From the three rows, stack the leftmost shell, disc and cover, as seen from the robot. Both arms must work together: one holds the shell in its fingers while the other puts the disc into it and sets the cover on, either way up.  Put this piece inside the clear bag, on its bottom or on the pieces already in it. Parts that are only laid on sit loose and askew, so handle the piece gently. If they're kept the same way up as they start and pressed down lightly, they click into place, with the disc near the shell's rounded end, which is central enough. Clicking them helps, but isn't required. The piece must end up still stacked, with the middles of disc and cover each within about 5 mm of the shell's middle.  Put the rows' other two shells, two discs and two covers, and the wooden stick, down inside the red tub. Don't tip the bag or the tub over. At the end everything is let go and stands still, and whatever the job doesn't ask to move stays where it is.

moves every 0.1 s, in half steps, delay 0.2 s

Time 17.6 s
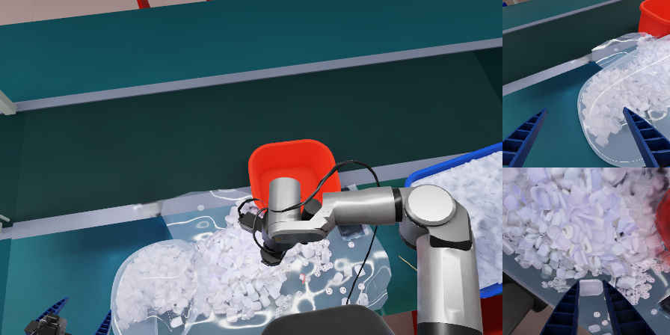C565 R515750302495599490557511581030e579661299 L407725269520556580597503474102e439705171

R494498499
hold
hold
hold
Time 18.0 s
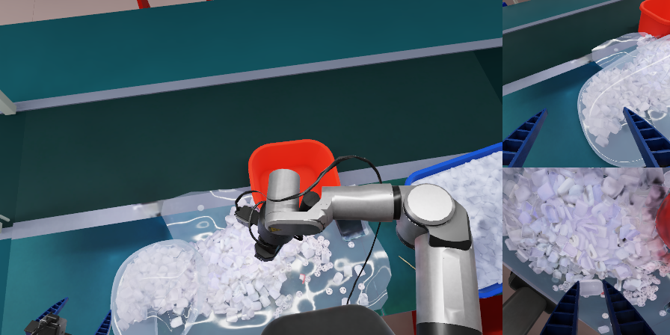C565 R513748303493599490559512580030e578660299 L407725269520556580597503474102e439705171

L500498500500500500460
L500494500500500500460
L500494500500500500460e490480483
L500496500500500500464e492480483
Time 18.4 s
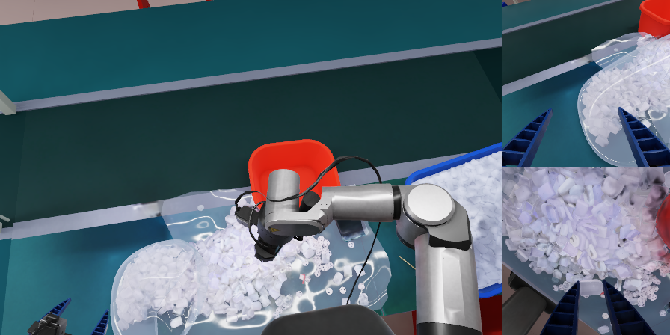C565 R513749303493599490559512580030e578660299 L407725269520556580597502474069e438704170

L502504498498502500477
L502500500500500500491
hold
hold
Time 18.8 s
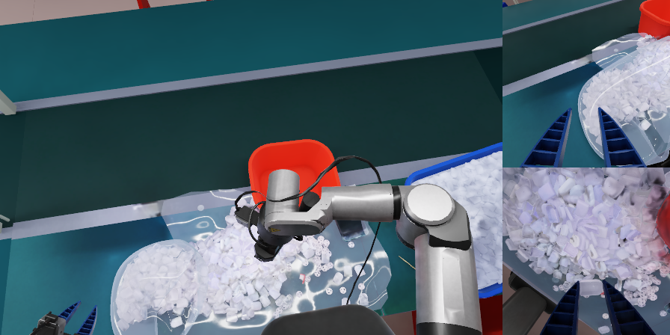C565 R513749303493599490559512580030e578660299 L407724269520556580597503474034e437703169

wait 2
L506504501500502500500e500498498
L524514504500506502500e505494492
L547528509502512502500e510488483
L569540509502516502500e517484476
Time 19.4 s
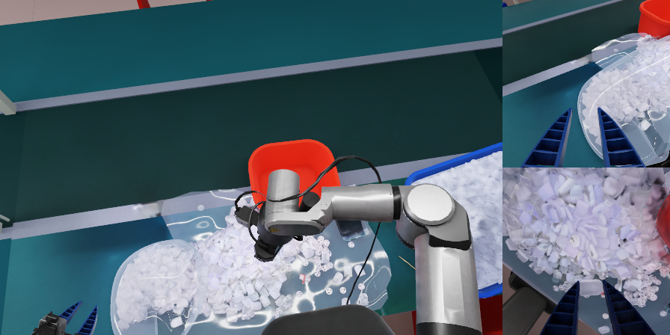C565 R513749303493599490559512580030e578660299 L408725270521556580596503473034e438702167

L590546505504518502500e521478470
L608546501506520501500e528472465
L621544496506518497500e530468463
L626536491509514493500e532464463
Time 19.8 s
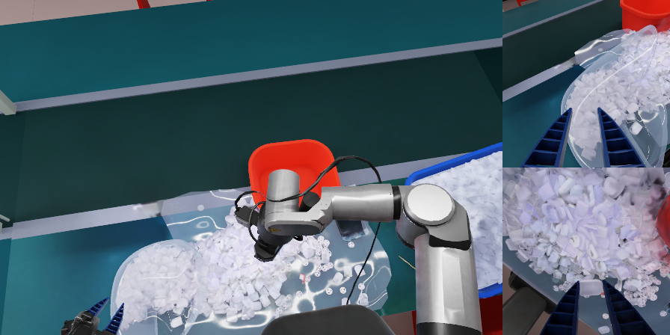C565 R513749303493599490559512580030e578660299 L426734271529553579592508461034e442697162

L626526487509510491500e536460463
L620516484509504491500e536460465
L608504485509500491500e535460469
L590498483507498491500e531462475
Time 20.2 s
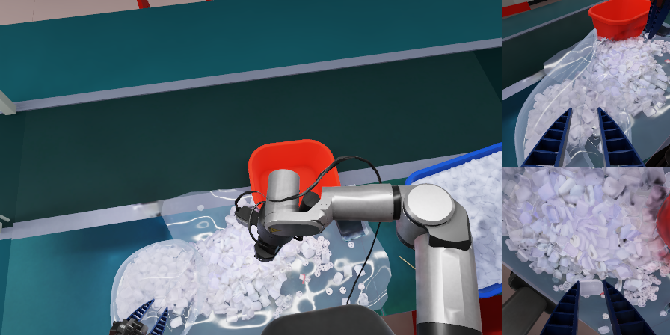C565 R513749303493599490559512580030e578660299 L450739270537546581589508455034e449690155

L570492487505496492500e524468480
L551490491503496492500e520474486
L531494495e513486491
L510498497e506494497
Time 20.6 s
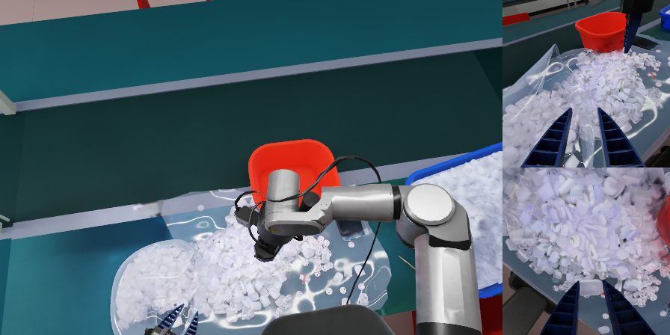C565 R513749303493599490559512580030e578660299 L465738268537540584590505458034e454684150

hold
hold
hold
hold
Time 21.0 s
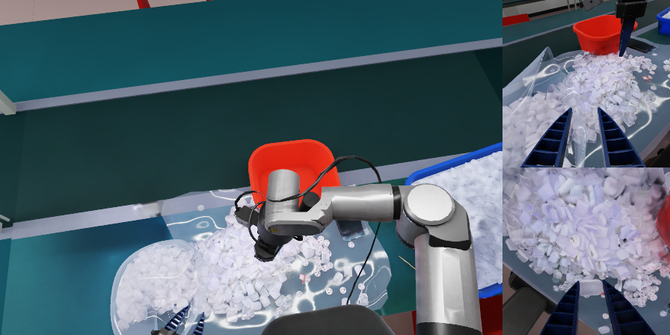C565 R513749303493599490559512580030e578660299 L467738267537540584591504458034e454684150

L504502504500498498500e502504502
L508508517503496494500e493516507
L518516536503496490500e478534520
L531524549503496486500e465548531
L546526561506498484500e455558544
L562530565504500482500e448564557
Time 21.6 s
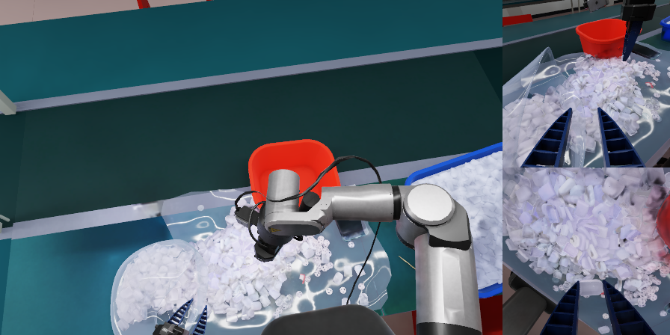C565 R513749303493599490559512580030e578660299 L470740274536536586592499462034e451689154

L576528566506502483500e445566569
L586526563507506487500e442564580
L591524556509510489500e440558590
L590516545513514493500e442550599
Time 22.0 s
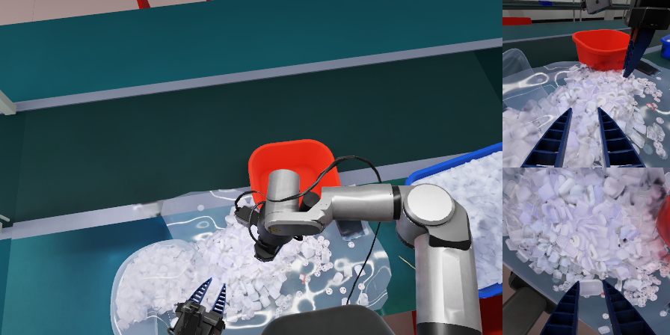C565 R513749303493599490559512580030e578660299 L483747288539528588592488463034e440702167

L585514533514516497500e452538598
L574508524516516500500e454528600
L561506512518518504500e454516598
L548502505520518504500e459506590
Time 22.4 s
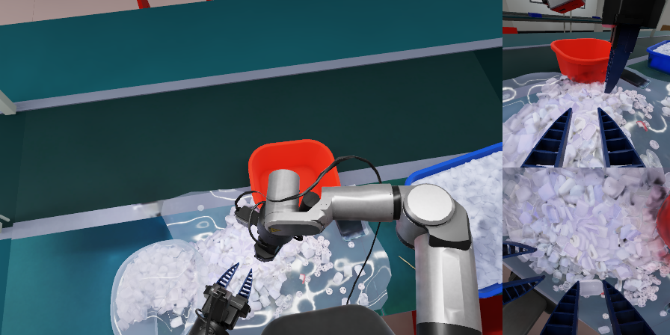C565 R513749303493599490559512580030e578660299 L500749296548517586588489454034e430710186

L534502499518516504500e466500579
L524502496516514506500e473496564
L515500495512512503500e481494546
L506502497508508503500e489496527
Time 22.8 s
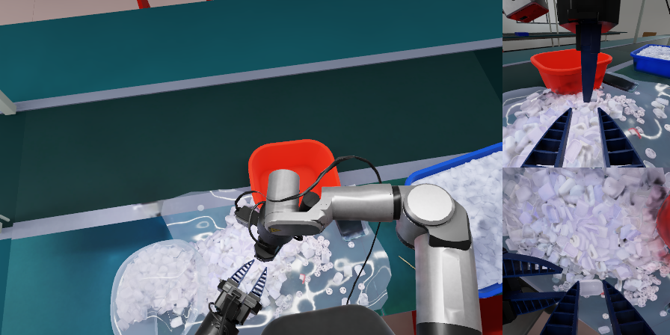C565 R513749303493599490559512580030e578660299 L507749296556507582583497444034e423711202

Le495498512
hold
hold
hold
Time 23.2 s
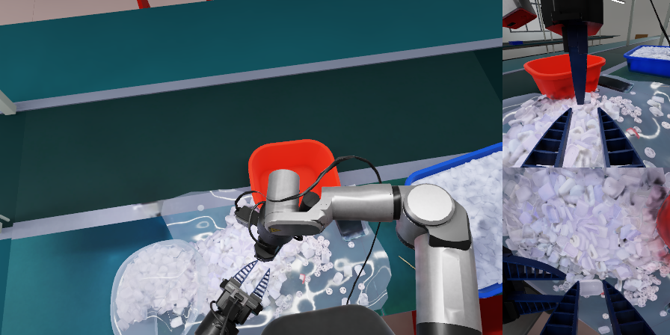C565 R513749303493599490559512580030e578660299 L508749296559505581581500441034e421711206

hold
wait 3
L507498511e500502516
L523496534500500498500e505508551
L535496550e510510577
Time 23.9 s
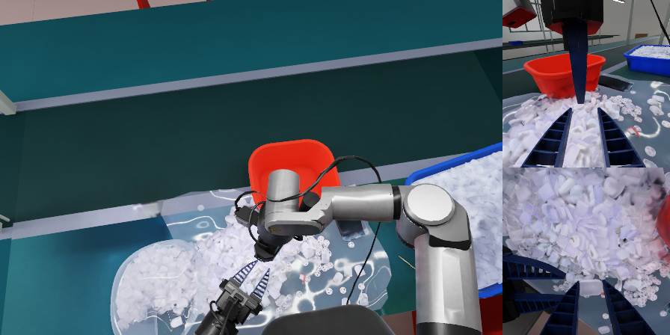C565 R513749303493599490559512580030e578660299 L508749296559506581581500441034e421711209

L534496542e511506565
L518498518e505502531
L506498503
hold
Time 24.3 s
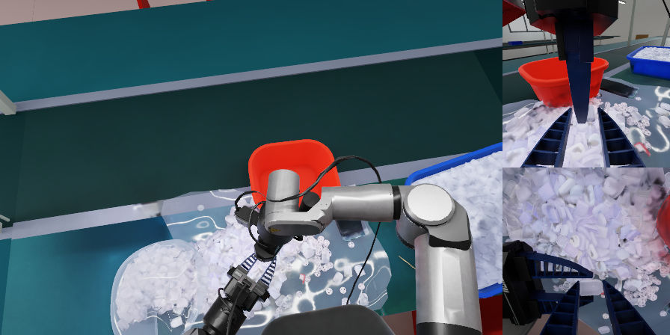C565 R513749303493599490559512580030e578660299 L513749304559505581581500441034e422712219

hold
hold
L502500500500500500479
L502500500500500500479
L502500500498500500489
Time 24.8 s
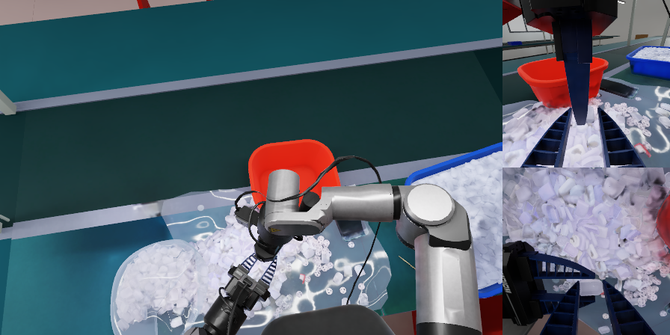C565 R513749303493599490559512580030e578660299 L513749304559505581581500441024e422712219

L500500500500500500492
L500498500500500500492
L500498500500500502492
hold
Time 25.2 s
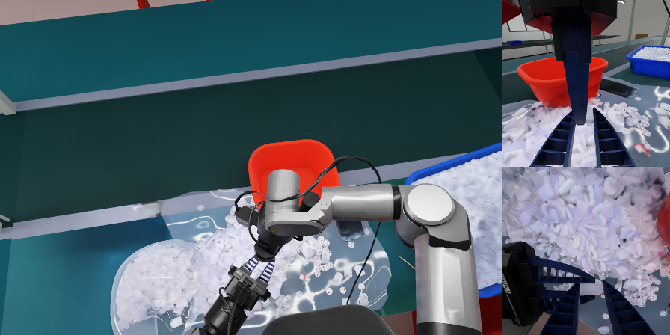C565 R513749303493599490559512580030e578660299 L513749304559505581581500441021e422712219

hold
hold
hold
R500500502500500500514
R500500502500500500509
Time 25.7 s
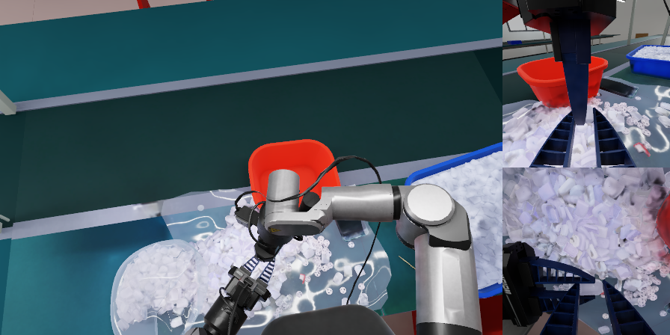C565 R513749303493599490559512580030e578660299 L513749304559506581581500441021e422712219

hold
hold
hold
hold
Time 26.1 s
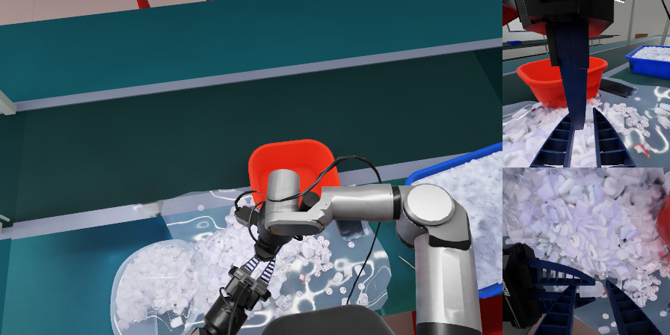C565 R513749303493599490559512580039e578660300 L514748304559505581581500441021e422712219

R500488500
R500476500
R502468502
R504468502e500456502
R502468502e498450502
R505478509
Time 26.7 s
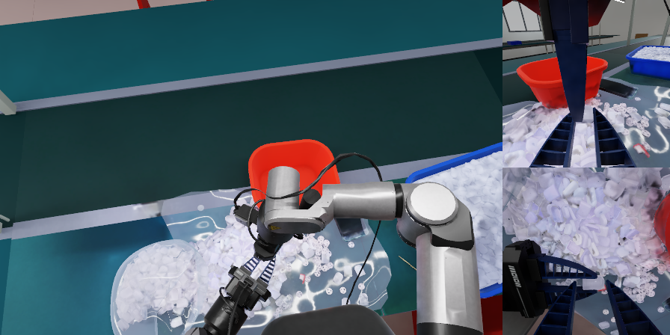C565 R513743302492599488559514580039e578657300 L514748304559505581581500441021e422712219

R504490504
hold
hold
hold
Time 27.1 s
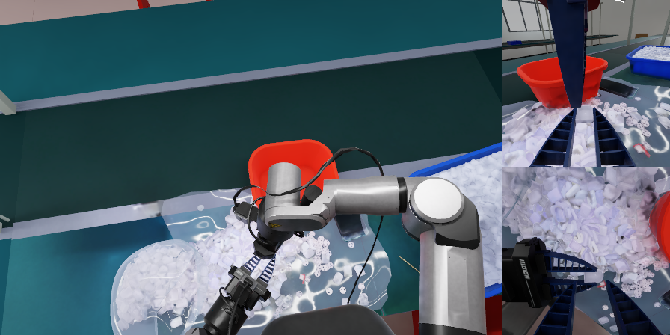C565 R513741303493599489559513580039e578652300 L514748304559505581581500441021e422712219

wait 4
R512510501502498498500e506502499
R546536505509492495500e526510497
R586568501513486491500e551522491
R618590482511480489500e570530485
R631594457509474489500e581532478
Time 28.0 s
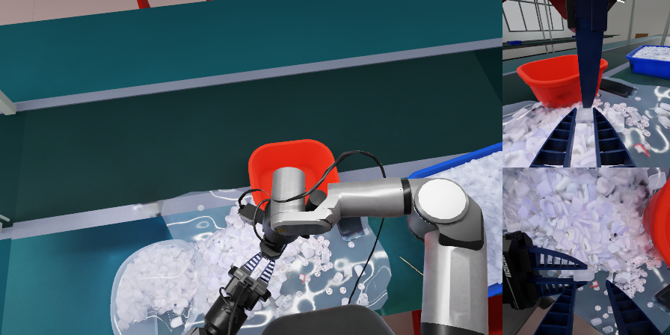C565 R522747305497600496555505584039e584654299 L514748304559505581581500441021e422712219

R630588431505472492500e585530471
R612574409498472498500e582526464
R589554400496474502500e572520463
R561534410494478503500e553514469
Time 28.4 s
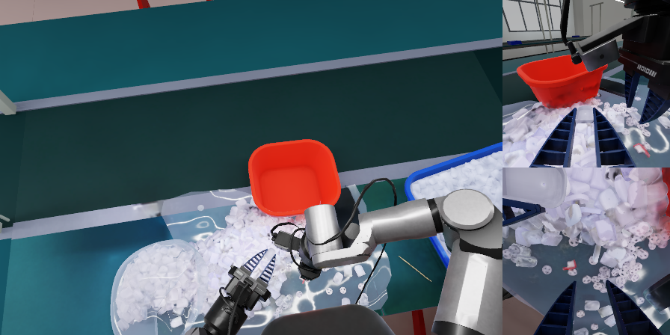C565 R547765294502600503537497593039e599659294 L514748304559505581581500441021e422712219

R535518437494488503500e532508479
R513506473e513504491
R501500492
hold
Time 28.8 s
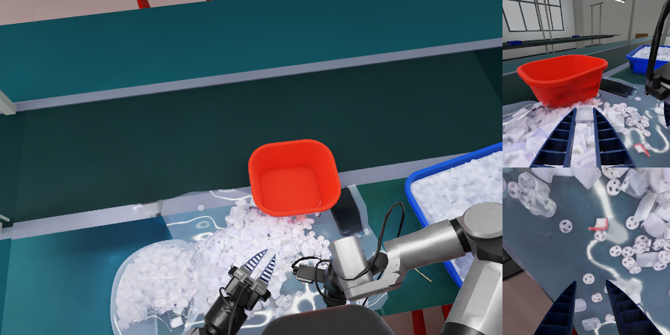C565 R556769282500600500527500596039e608661289 L514748304559505581581500441021e422712219

hold
hold
hold
R500510500500500500486
R500516502500500500486
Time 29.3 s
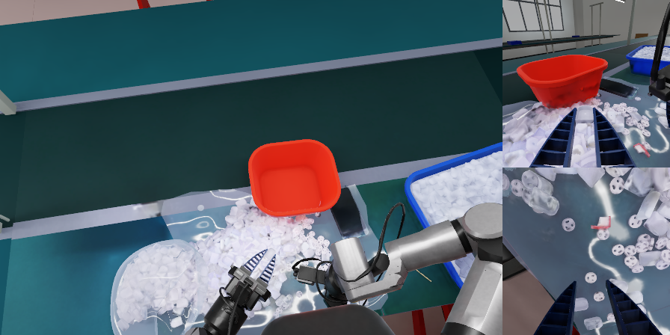C565 R556769281500600500527500596039e608661289 L514748304559505581581500441021e422712219

R500518500500500500493
R498514498
R498512496e503522494
R498514498e505524492
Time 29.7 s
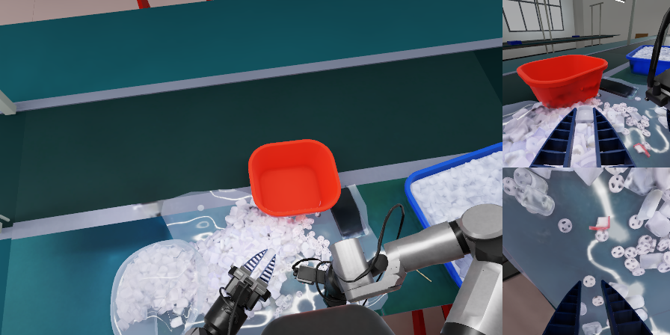C565 R556772282500600500527500596026e608663289 L514748304559505581581500441021e422712219

R498512500
R498510500
R498508500
R498506498
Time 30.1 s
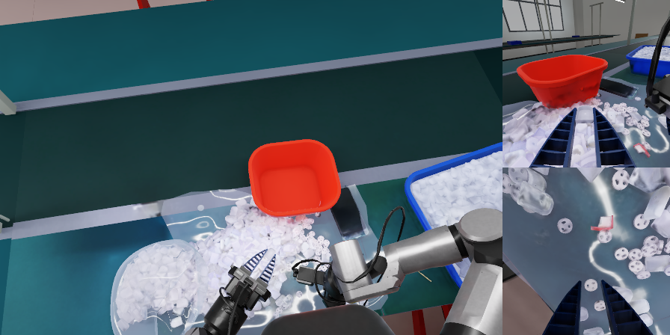C565 R556774282500600500528500596026e608666288 L514748304559505581581500441021e422712219

hold
R498502498500498500483
R498502498500498500483
R500502500500500500491
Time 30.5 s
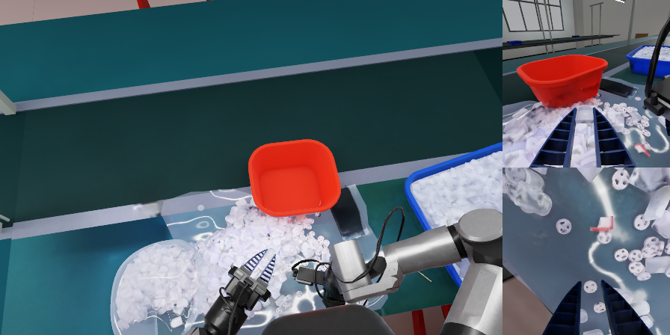C565 R556775282500600500527500596019e608666288 L514748304559505581581500441021e422712219

R500502500500500500494
R500502500500500500494
R500502500500500500494
R500490500500500500504
R500478500
R500470502
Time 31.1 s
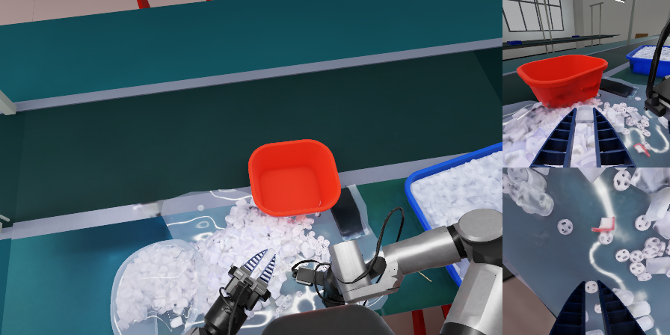C565 R556774281500600500527500596016e608666288 L514748304559505581581500441021e422712219

R500482504
R500494504
hold
hold
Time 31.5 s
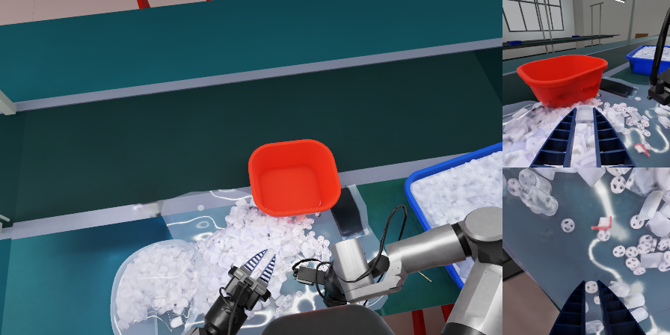C565 R556771281499600500527500596016e609664288 L514748304559505581581500441021e422712219

R495496512500502498500e491500505
R478490538500508496500e476496516
R451478569502516496500e453492529
R424458591504522498500e436486536
R398438594502528502500e424478538
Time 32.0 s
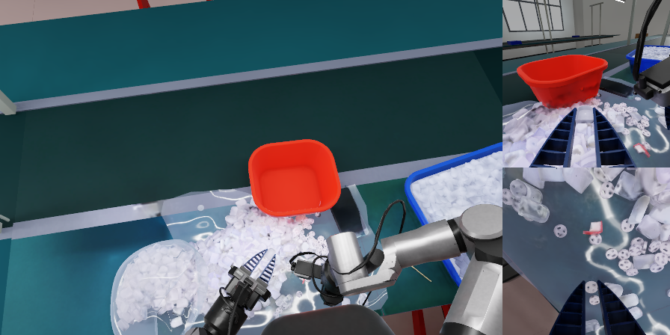C565 R552768288502600499534500594016e603662291 L514748304559505581581500441021e422712219

R375422580497528508500e416472536
R365410559493526511500e415470529
R374408537491522511500e423470522
R395422519491516511500e438474514
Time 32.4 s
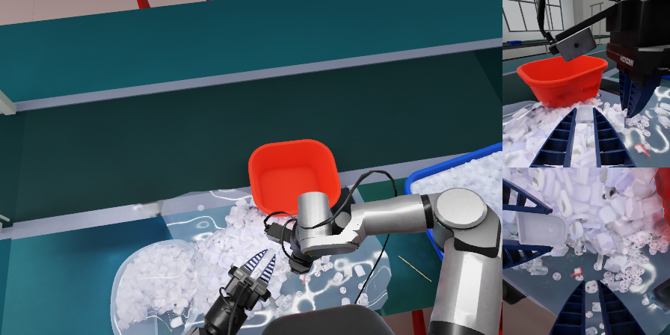C565 R529753302499600495553505585016e589658297 L514748304559505581581500441021e422712219

R433450507493508509500e461484506
R474480503e484494502
R494496501
hold
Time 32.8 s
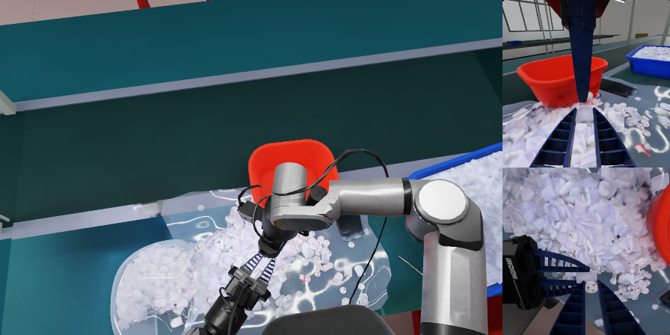C565 R515742304492599490558513580016e580654300 L514748304559505581581500441021e422712219

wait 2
R498512498
R498522498
R498524496
R498520498e490492501
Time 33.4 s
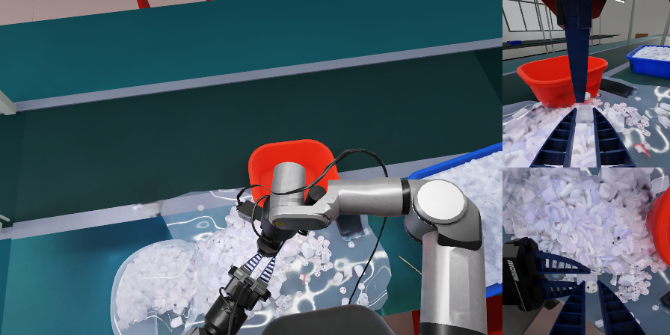C565 R514744304492599490558513580016e579654300 L513748304559505581581500441021e422712219

R498512498e490486501
R500506502
R498504500500500500514
R498502500500500500508
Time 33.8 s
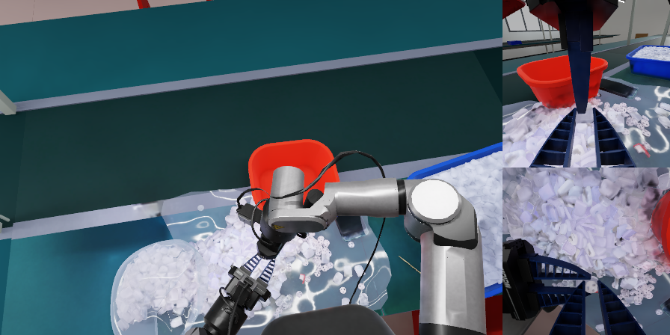C565 R514747304492599490558513580016e578654300 L513748304559505581581500441021e422712219

hold
hold
hold
hold
